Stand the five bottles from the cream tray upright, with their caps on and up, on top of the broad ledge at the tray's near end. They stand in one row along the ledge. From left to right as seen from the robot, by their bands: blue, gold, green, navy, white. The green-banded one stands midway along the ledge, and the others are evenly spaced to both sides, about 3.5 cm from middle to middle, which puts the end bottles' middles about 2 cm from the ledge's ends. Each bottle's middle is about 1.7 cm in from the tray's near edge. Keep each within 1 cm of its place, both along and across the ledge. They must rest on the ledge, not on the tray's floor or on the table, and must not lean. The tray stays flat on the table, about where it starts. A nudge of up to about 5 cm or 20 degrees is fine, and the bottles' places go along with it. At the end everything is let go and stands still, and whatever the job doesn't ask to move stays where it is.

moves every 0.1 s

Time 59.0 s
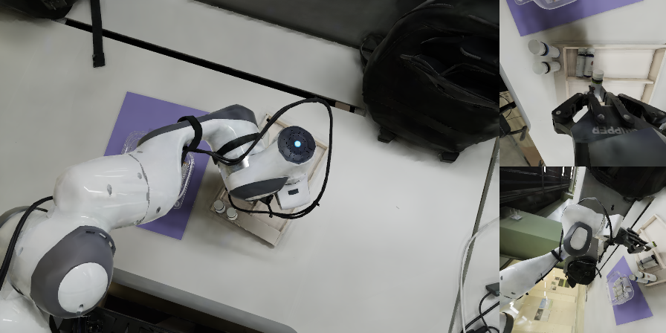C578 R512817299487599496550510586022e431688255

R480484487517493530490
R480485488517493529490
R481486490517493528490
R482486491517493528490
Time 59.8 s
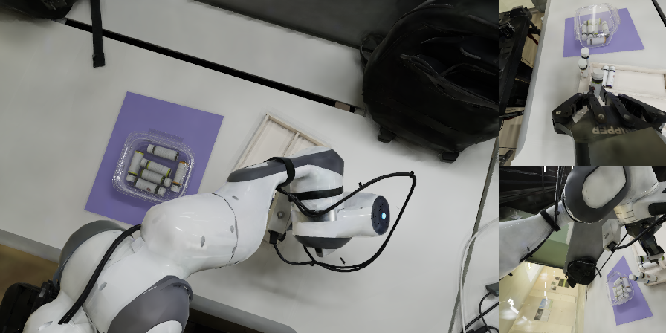C578 R506811284437577512534513593022e458687245

R484498493517494526490
R482502495516494526490
R481504496516494526490
R481506500517494526490
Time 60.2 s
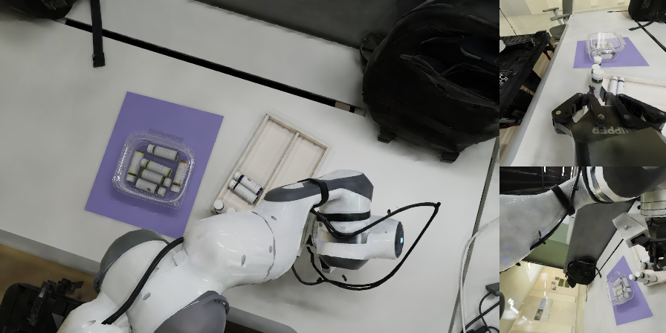C578 R501812278419556515526511596022e469695242

R482507504517494526490
R488505508514496519490
R491507511513497516490
R493505513512497514490
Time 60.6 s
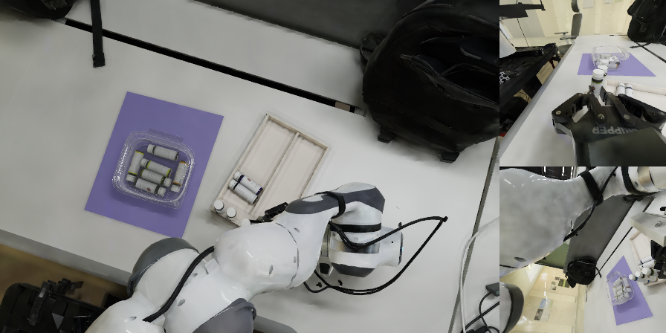C578 R497815276409538516520507598022e478706239

R494501514511498511490
R497502514510499508490
R498502513509500505490
R499501512508501504490
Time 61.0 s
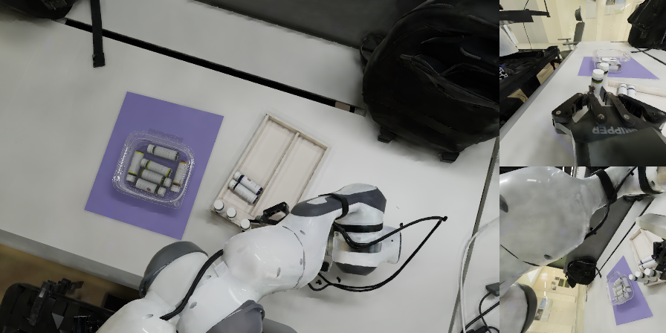C578 R496818276407532515518506598022e481713238

R498500512507501503490
R498501512507501503490
R498501512507501502490
R498501512507502502490
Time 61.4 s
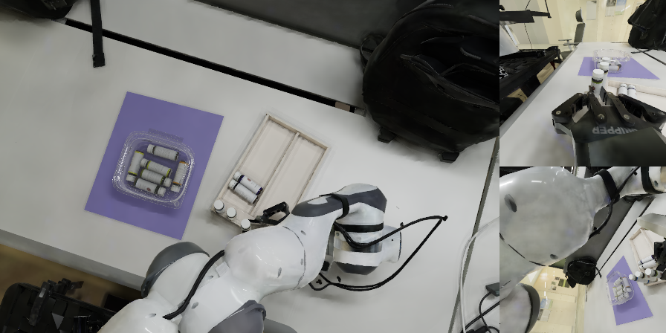C578 R496819276406531514517506598022e481715238

R498501512507502502490
R498501512507502502490
R498501512507502502490
R498501512507502502490
R498501509506501501490
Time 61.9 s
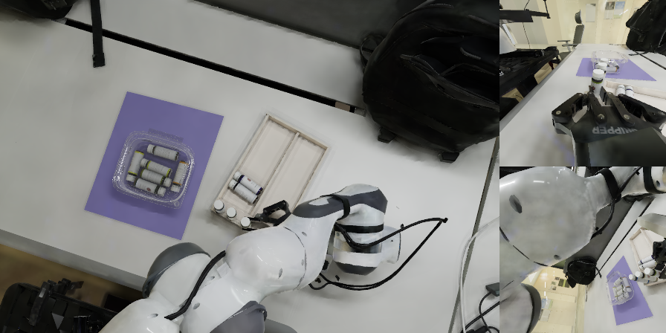C578 R496819278406530517518502598022e482715238

R499501506504501501490
R500500504
R500500502
hold
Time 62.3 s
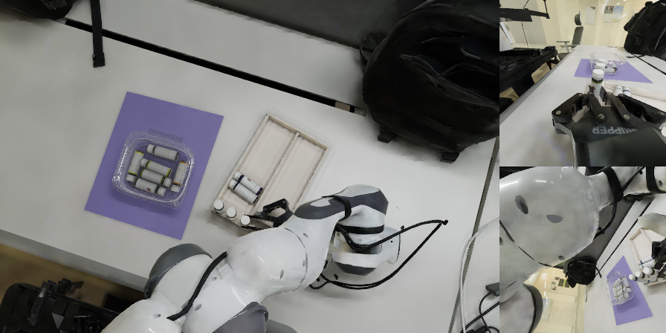C578 R496819279406528518519500598022e482716238

hold
hold
R500500500500500499522
R500500500500500499522
R500500500499500499522
